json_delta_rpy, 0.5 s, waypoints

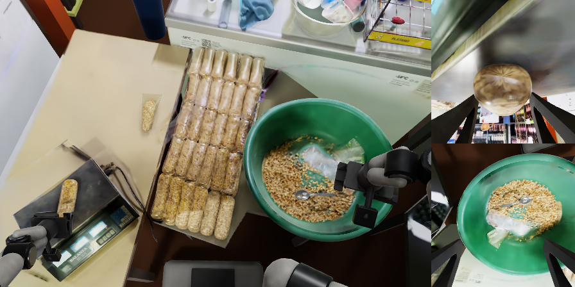R 296 -373 396, -2 -8 -100, 28 96 -8, 90. L 269 469 150, 60 1 -80, -1 100 0, 56. Camera 58 -38 1216, 40 2 -92, 3 -100 -2

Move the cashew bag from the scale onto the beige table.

{"right": {"position": {"x": 0.2, "y": 0.2, "z": 0.2}}, "left": {"position": {"x": -3.4, "y": -1.3, "z": 4.7}, "rotation": {"roll": 0.1, "pitch": 0.5, "yaw": 1.3}, "grip": 0.20}}
